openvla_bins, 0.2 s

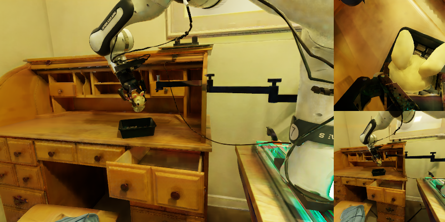R -131 -41 789, 47 88 7, -73 42 -54, 52. Camera 266, -3 -98 -20

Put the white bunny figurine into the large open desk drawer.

125 131 113 131 134 132 37
